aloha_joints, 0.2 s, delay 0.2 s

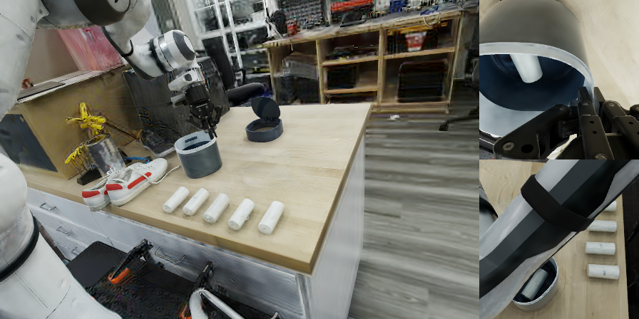R joints 6 44 15 -82 -25 101 155, 612 127 98, -26 -33 -91, 80 -60 -1, 7. Camera -21 -418 433, 71 52 -48, 48 -85 -22
[0.102, 0.760, 0.266, -1.439, -0.439, 1.758, 2.698, 0.08]

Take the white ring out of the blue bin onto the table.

[0.108, 0.742, 0.256, -1.464, -0.435, 1.772, 2.700, 0.00]
